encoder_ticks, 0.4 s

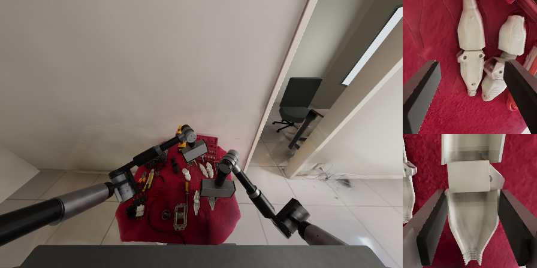R joints 131 -94 -129 -98 33 125 55, 383 -56 69, 0 11 -99, 0 -99 -11, 30. L joints -134 -98 149 -77 -39 93 -88, 610 13 87, 4 -23 -97, 41 -88 23, 41. Torso joints 555. Base. Camera 139 1 718, 77 0 -63, 0 -100 0
3533,981,586,938,2425,3466,2672,30,519,937,3742,1175,1606,3102,1045,41,555,0,0,2048

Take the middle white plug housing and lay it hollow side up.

3528,971,514,987,2382,3441,2680,0,458,803,3766,1437,1651,3129,1048,40,555,0,0,2047
